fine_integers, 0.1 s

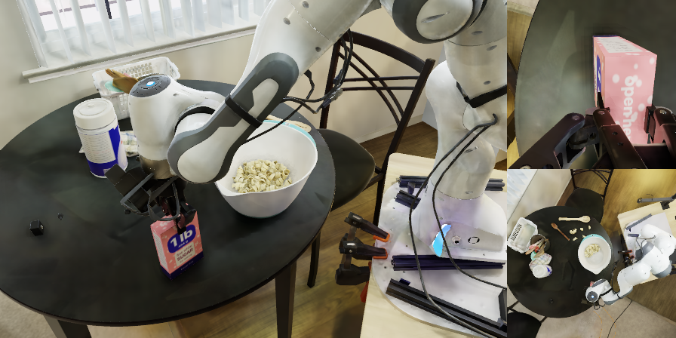R 555 245 142, 0 -1 -100, 88 -48 0, 31. Camera 185 801 839, 25 -72 -64, -95 -32 0
55501,24481,14153,26913,16013,-118,3097

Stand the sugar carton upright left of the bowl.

55488,24673,13886,27093,16046,-36,20
